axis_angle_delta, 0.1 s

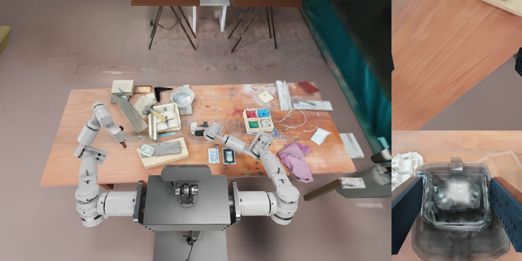R 600 -100 84, 69 5 -72, 7 -100 0, 50. L 408 426 227, -6 -2 -100, -66 -75 6, 94. Camera -165 -22 1336, 51 -1 -86, -1 -100 1

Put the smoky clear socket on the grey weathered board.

right position: -1.0 3.0 0.0; rotation: -0.09 0.27 0.96 5.7; gripper: 0.7
